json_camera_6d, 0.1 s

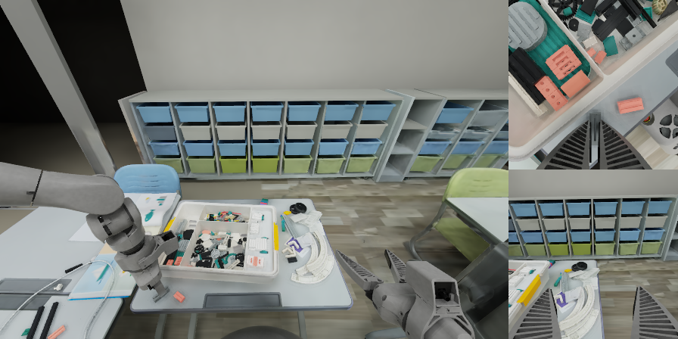R 284 222 488, -1 -18 98, 100 -1 0, 119. L -296 386 594, 1 83 55, 73 37 -58, 10. Base. Camera 666, 0 -84 -55
{"right": {"position": [0.284, 0.222, 0.488], "rotation": [-0.006, -0.983, -0.184, 1.000, -0.007, 0.004], "gripper": 0.119}, "left": {"position": [-0.296, 0.386, 0.594], "rotation": [0.685, -0.408, 0.603, 0.728, 0.372, -0.576], "gripper": 0.010}, "base": [0.000, 0.000, 0.000]}

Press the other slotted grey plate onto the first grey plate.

{"right": {"position": [0.284, 0.222, 0.488], "rotation": [-0.006, -0.983, -0.182, 1.000, -0.007, 0.004], "gripper": 0.119}, "left": {"position": [-0.295, 0.387, 0.594], "rotation": [0.686, -0.408, 0.603, 0.728, 0.372, -0.576], "gripper": 0.006}, "base": [0.000, 0.000, 0.001]}
